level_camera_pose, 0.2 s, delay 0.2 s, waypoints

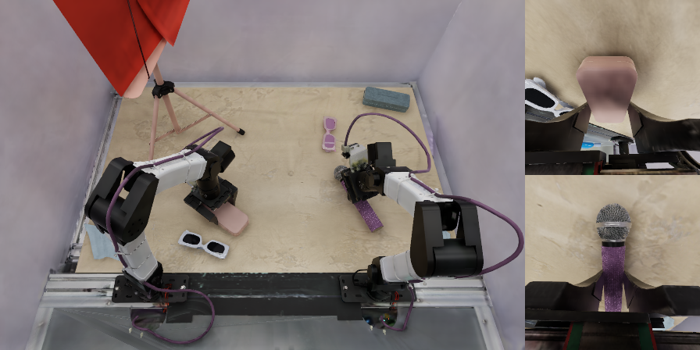R 288 912 443, -17 89 41, 92 -1 40, 39. L -117 920 386, -1 100 -4, 60 4 80, 69. Camera 944, 0 87 49, 100 0 0
R572728361483589541592499540039 L471730347499600496560504580069

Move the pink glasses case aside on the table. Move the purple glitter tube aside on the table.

R572731363479587544590500543000 L470731347500600497562502579028
